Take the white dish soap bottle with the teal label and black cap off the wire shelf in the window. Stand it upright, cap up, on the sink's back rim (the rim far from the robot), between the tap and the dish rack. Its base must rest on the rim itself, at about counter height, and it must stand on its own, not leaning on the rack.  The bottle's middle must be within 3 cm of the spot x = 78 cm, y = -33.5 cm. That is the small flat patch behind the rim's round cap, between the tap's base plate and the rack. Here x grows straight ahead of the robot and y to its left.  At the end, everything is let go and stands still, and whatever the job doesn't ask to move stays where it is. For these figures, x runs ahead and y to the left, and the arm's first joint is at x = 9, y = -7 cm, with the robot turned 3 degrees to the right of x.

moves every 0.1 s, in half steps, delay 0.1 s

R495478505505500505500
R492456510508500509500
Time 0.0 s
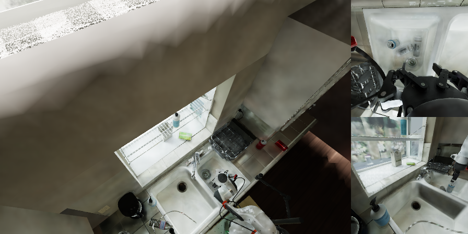C557 R593912343512598514425518437088e643814233

R482412520518500517500
R473378526523498524500
R460346533529498531500
R451328537532496534500
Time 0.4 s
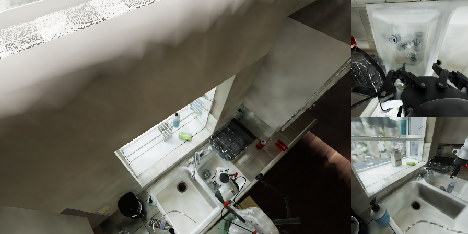C557 R589898348504597524423519439088e645816230

R440322544534496536500
R433324551535494538500
R425332559532494536500
R420340564532494536500
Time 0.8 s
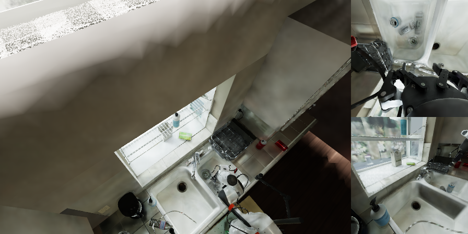C557 R580871355487590542421516441088e649819226

R413346572532496534500
R407350579532496534500
R400356587530498534500
R393360593528498535500
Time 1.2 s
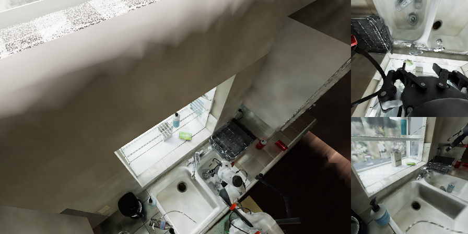C557 R570850364473579556420514442088e649818228

R388366600528498535500
R385368604530498534500
R383374611530498534500
R380378616530500534500
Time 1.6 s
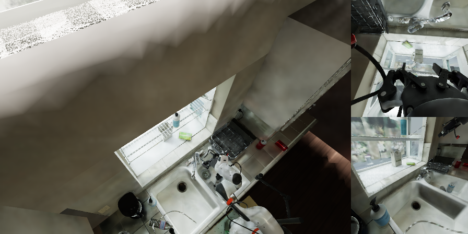C557 R555829377460562567419510443088e644814237

R377384623530500536500
R376388627530498536500
R373396634532498536500
R373402640532498536500
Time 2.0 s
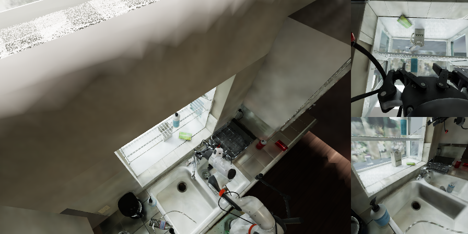C557 R539811393450541576418506443088e634810251

R380416638529498533500
R390428634524498528500
R407442618516500517500
R422450603512500510500
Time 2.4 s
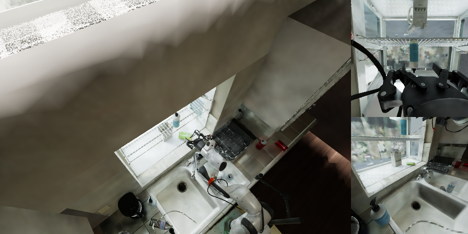C557 R522800412444521580418500443088e620811270

R443458578507500505500
R459468558
R475480536
R486490521
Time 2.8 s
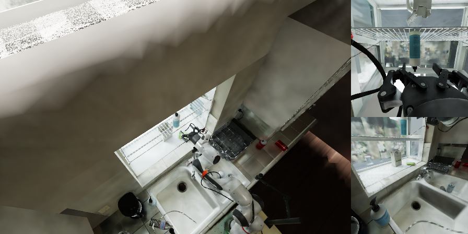C557 R515795421444517581418499443088e613813280

R492496512
R495500507
R497502505
R499506504
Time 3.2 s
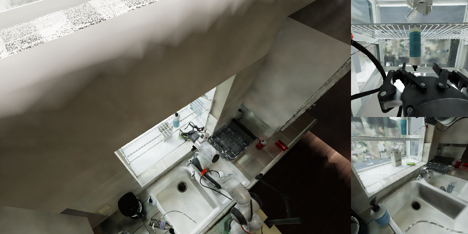C557 R514794422444516581418499443088e611814282

R499506504
R498504502
hold
hold
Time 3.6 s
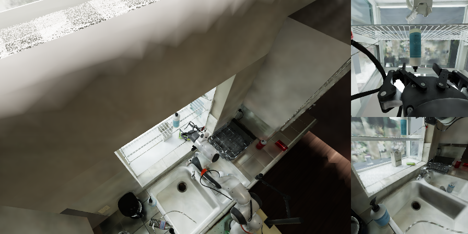C557 R514794423444518581418499443088e611814282

hold
hold
R486500519
R470502539
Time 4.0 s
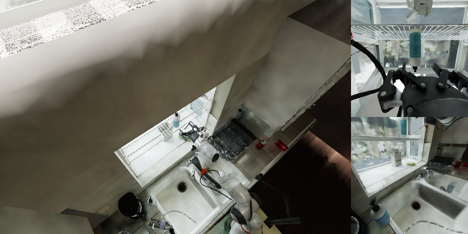C557 R514794423444518581418500443088e610815283

R444502571
R425500598
R422498605
R427494606
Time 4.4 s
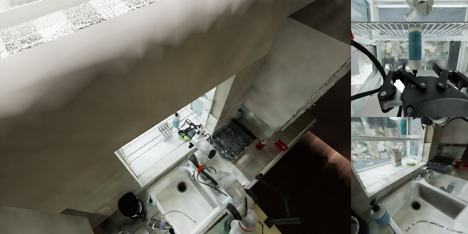C557 R506796432444520580418500442088e603821292

R442490592
R458486579
R476482560
R490482547501502506500
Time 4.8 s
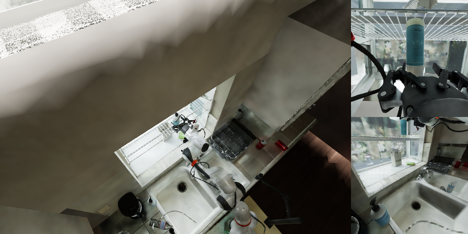C557 R497797441443520580419502442088e593833304

R499484533501502506500
R507486525501504506500
R510490518499504506500
R514494515499504506500
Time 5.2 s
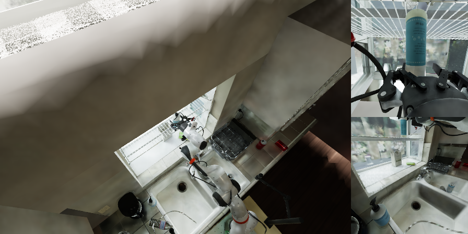C557 R495795444443519580419502442088e590840310

R516496515497504505500
R517498515497504505500
R517498513497504505500
R510500510
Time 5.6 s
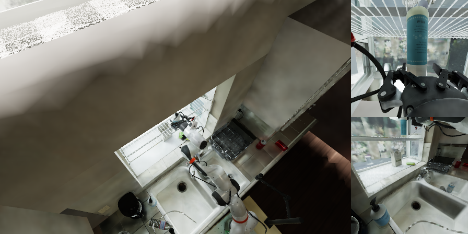C557 R496795445443519580418501442088e589842311

R503502503
hold
R497502497
hold
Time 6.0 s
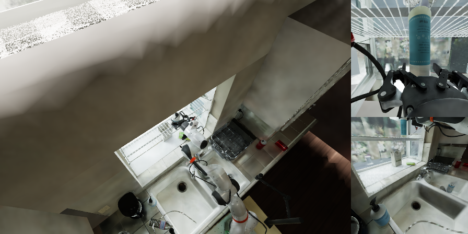C557 R497795446444519581418499443088e590842312

hold
hold
hold
hold
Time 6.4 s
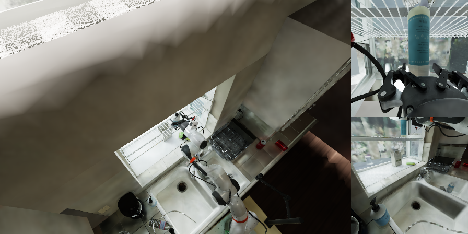C557 R496795446444519581418500443088e589842312

hold
hold
R500500498500500500460
R500500498500500500460
R500500498500500500460
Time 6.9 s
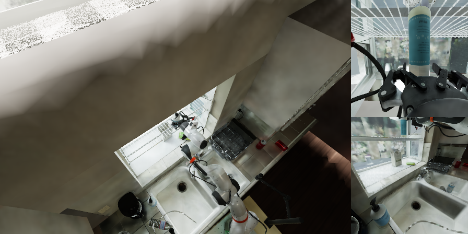C557 R497795446444519581418500443080e590842312

R500500498500500500460
R500500498500500500460
R500500498500500500460
R500500498500500500460
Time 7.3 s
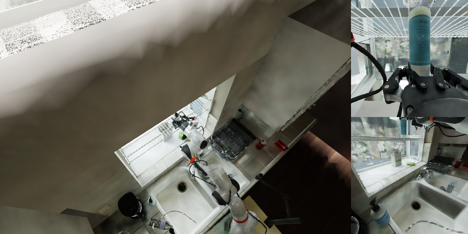C557 R497795446444519581418500443059e590842312

R500500498500500500460
hold
hold
hold
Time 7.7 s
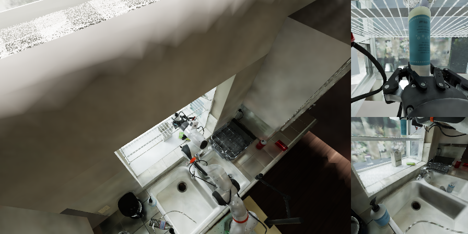C557 R497795446444519581418499443059e590841311

hold
R501488496
R503476493
R507464486
R512452481
R514448479
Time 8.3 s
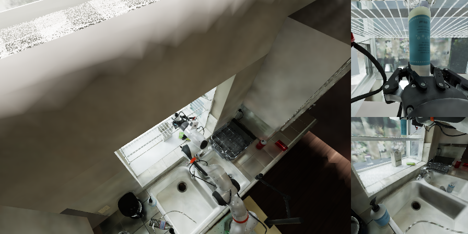C557 R497795445444520581418500443059e590841311

R516446478
R512454481
R510466488
R506476490
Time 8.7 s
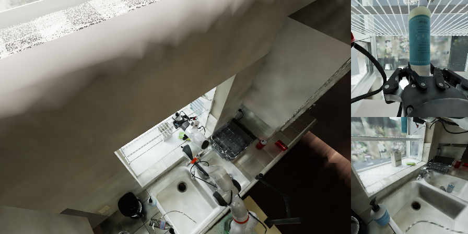C557 R498790443444520581418500443059e591839310

R505480493
R505480493
R505476493
R505478495
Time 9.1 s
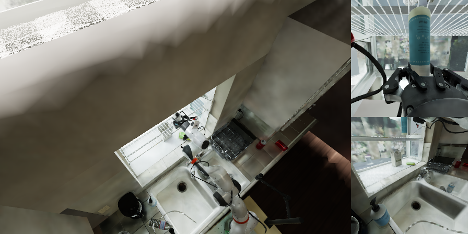C557 R498790443444520581418500443059e591839310

R505482497
R502490500
R500496502
hold
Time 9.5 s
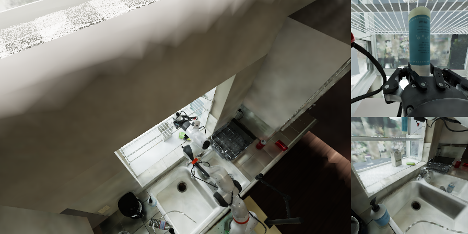C557 R499788442444519581418499443059e591838309

R499500504
R499500504
R507498494
R517496482
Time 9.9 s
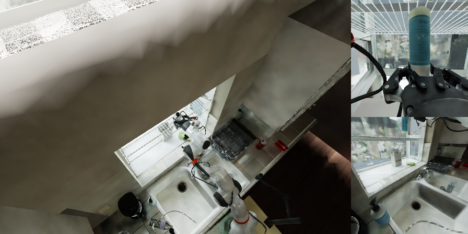C557 R499787442444519581418500443059e592837308

R538492465
R558488447502504500490
R590494432500508498490
R614502422497512497490
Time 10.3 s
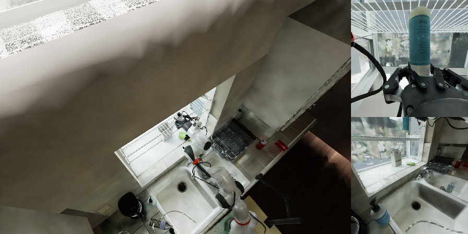C557 R504784439446517582417500445059e597830303

R641526423495518497490
R658550425493522497490
R662582435494526499490
R657604440492526500490
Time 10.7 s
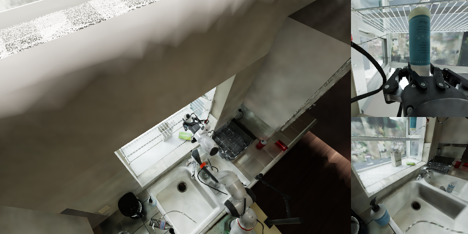C557 R522782434456517588411502455059e606819291

R644622445494524501490
R630630448495522503490
R613634453495520505490
R601636458497518505490
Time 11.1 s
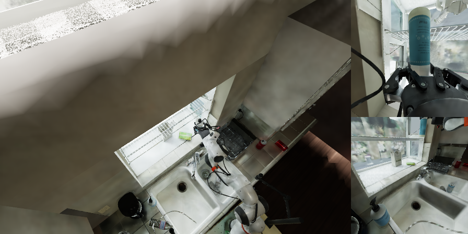C557 R545797432473518595404502472059e619812279

R589638465497518503490
R577638469497518503490
R564640472497518503490
R559640477497518503490
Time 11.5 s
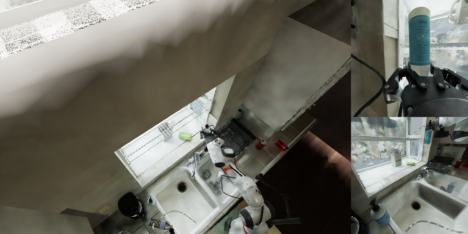C557 R561817432486519597401501485059e624811274

R551642481498520500490
R548642484498518500490
R538644488500516500490
R533646493500514500490
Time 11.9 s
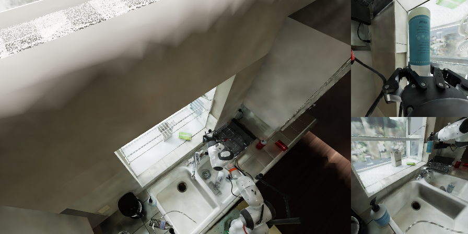C557 R571840433496520598400500496059e625811274

R524650499500512500490
R517654504500508500490
R506646507
R500636508
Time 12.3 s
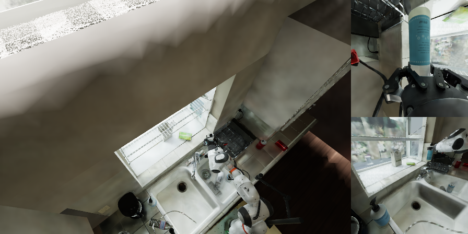C557 R577862434502520598400499503059e622812278

R493618508
R489602506
R487584505
R488570503
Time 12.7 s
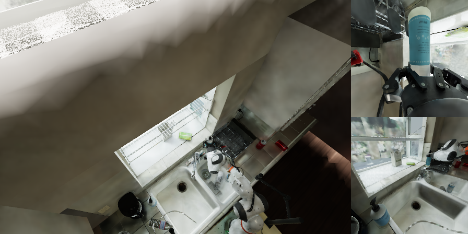C557 R578881437503521598400499503059e618814285

R488554501
R489544498
R491528496
R490520494
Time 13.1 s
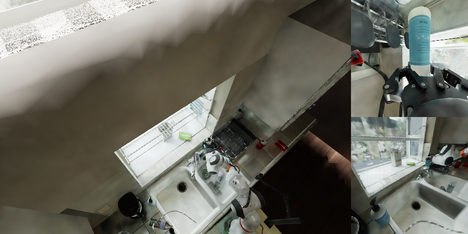C557 R578890439503520598400499504059e615816289

R492510491
R492502491
R492500491
R492498491
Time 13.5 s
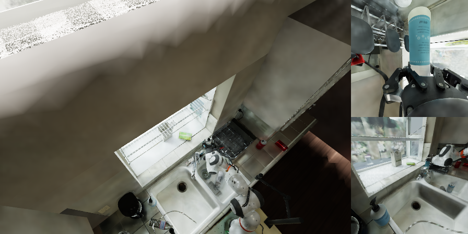C557 R577892439503520598400499504059e614817290

R492500491
R492500491
R494500491
R498500490
R500500492
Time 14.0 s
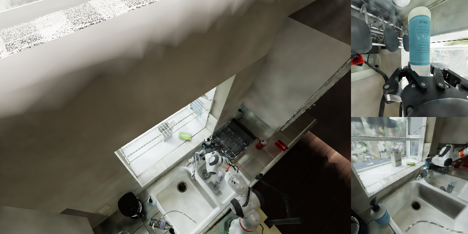C557 R576892439502520598400499502059e614817290

R505500493
R505500493
R505498493
R503496495
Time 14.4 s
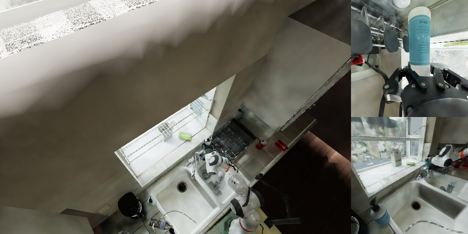C557 R576893438502520598400499503059e615817290

R501494496
R499494496
R500496498
hold
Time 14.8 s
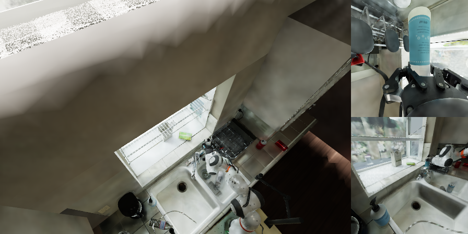C557 R576892438502520598400499503059e615816289

hold
hold
hold
R501508504
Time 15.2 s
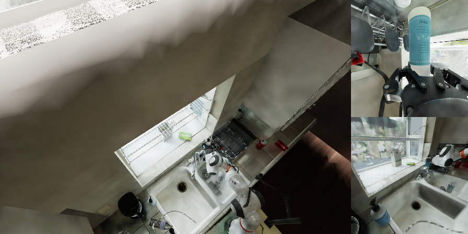C557 R577892438502520598400500502059e615816289

R501512506
R501516506
R500520510
R501522512498500500490
R499524515
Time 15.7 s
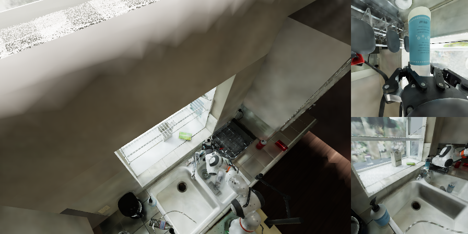C557 R577893437502520598400501502059e615816289

R499526516
R498528519
R498524519
R496526517
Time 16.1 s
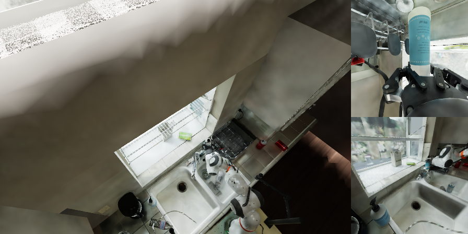C557 R577895438503521598400502502059e615817290

R496526517
R493524516
R493524516
R495524515
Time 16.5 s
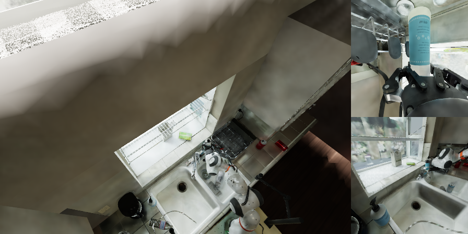C557 R578898438503521598400502502059e614817291

R495524515
R495524513
R495522513e503510522
R495520513e505510522
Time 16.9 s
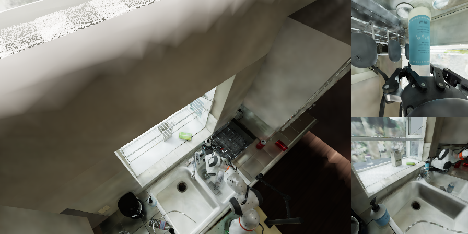C557 R577899438503521598400502502059e614818292

R499518513
R501516512
R500516510
R500516510
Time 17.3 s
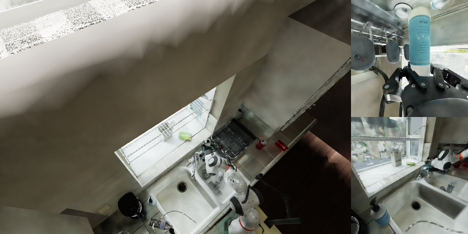C557 R577900439502520598400501502059e615818293

R500516510
R500516510
R502516510
R502516508
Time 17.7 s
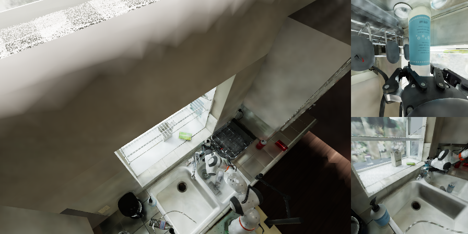C557 R577900439502520598400501502059e614818294

R501514506
R500500500500500500490
R500500500
hold
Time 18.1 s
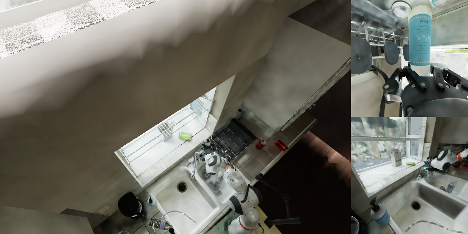C557 R576900440502519598400500502059e614819294

hold
hold
R502498498500500500518
R502498498500500500518
R502496498500500500518
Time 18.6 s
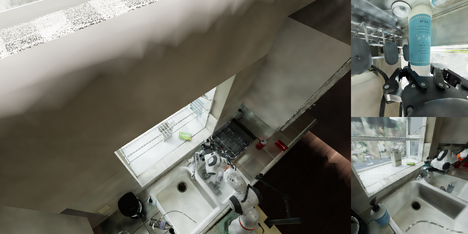C557 R576900440502519598400500502062e614819295

R499498496500500500511
R495492478
R494488460
R493470420
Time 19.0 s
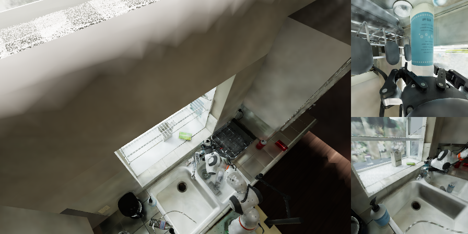C557 R577900440503519598400500503077e614818294

R495452382
R499440371
R504434374
R509446398
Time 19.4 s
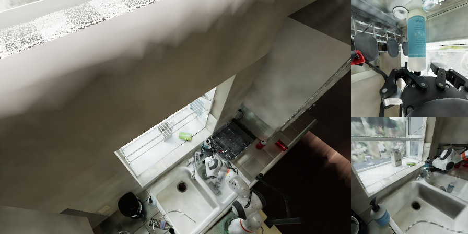C557 R575895430501519598400499501076e617815286

R512460422
R511480446
R508494463
R505500474
